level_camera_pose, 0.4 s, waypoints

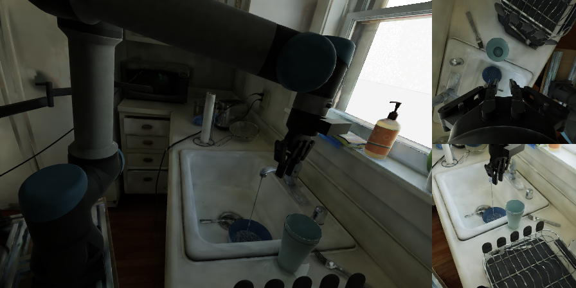R 215 260 455, -7 100 -3, -83 -8 -56, 28. Camera 525, 6 42 90, 99 -14 0
R554565364493600497417492444028

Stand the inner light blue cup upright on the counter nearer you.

R578573354490599498405490472028
